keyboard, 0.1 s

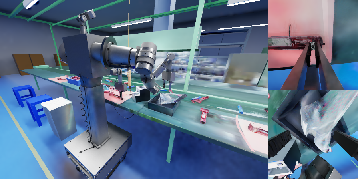R 331 334 965, -1 100 -7, 24 -7 -97, 96. L -156 478 1070, 0 100 -1, 73 -1 -68, 8. Camera 518, 0 34 94, 100 0 0

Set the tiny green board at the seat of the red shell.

L> d1 f5 x2
